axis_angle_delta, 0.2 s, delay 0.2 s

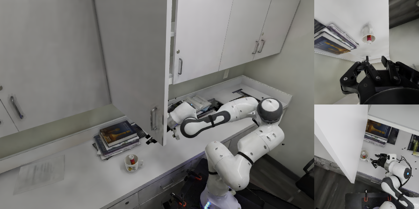R 454 27 254, 51 55 -66, -67 73 9, 49. Camera -58 636 1056, 48 -67 -56, -81 -59 0

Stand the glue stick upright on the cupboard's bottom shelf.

position: 2.9 2.2 -4.8; rotation: 0.19 -0.41 0.89 8.4; gripper: 5.4
